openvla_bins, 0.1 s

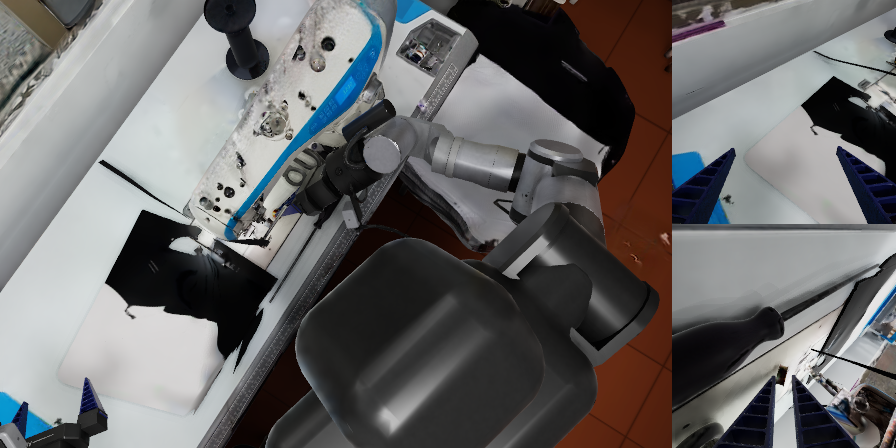R -109 -25 1112, -68 45 58, -26 59 -76, 18. L -444 271 881, -26 -67 69, 93 -36 0, 103. Camera 1114, 0 -15 -99

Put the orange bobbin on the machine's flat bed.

128 128 128 128 128 128 56 128 128 128 128 128 128 255
